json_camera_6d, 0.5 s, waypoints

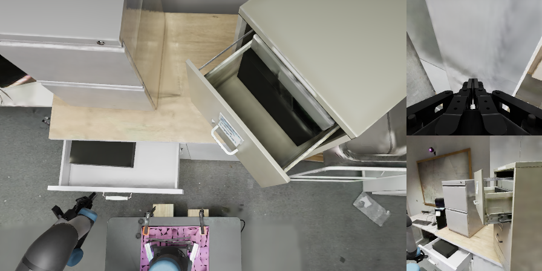R -506 280 1467, 52 -63 58, 1 -67 -74, 1. Camera 1414, 0 -20 -98
{"arm": {"position": [-0.506, 0.280, 1.467], "rotation": [-0.853, -0.396, 0.339, 0.015, -0.669, -0.743], "gripper": 0.001}}

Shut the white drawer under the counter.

{"arm": {"position": [-0.505, 0.237, 1.477], "rotation": [-0.852, -0.398, 0.340, 0.014, -0.667, -0.745], "gripper": 0.000}}
